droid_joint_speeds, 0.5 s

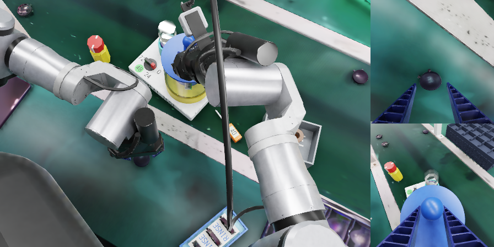R joints -85 -13 69 -57 -92 40 -116, 456 231 188, 16 74 -66, 98 -21 1, 41. L joints -36 51 -56 -120 50 85 -36, 234 153 26, 0 -1 -100, 83 -56 1, 57. Camera 188 -68 869, 21 24 -95, 75 -66 0

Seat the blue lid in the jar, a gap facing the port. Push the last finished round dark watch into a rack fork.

[0.00, 0.13, -0.04, 0.21, -0.06, 0.01, -0.16, 1.00, 0.01, -0.02, -0.02, 0.04, -0.03, -0.02, 0.01, 0.68]
